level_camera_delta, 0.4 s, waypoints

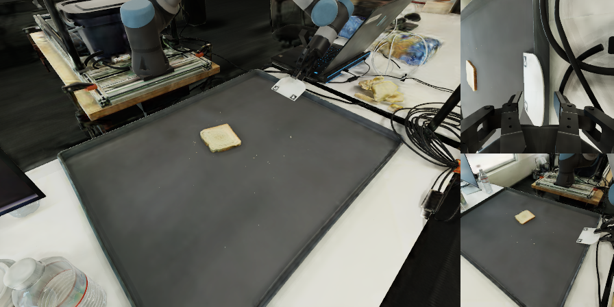R 270 419 831, -53 71 -46, 54 71 46, 40. Camera 468, 1 72 70, 100 -1 0

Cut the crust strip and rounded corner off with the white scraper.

R494506493500500500499
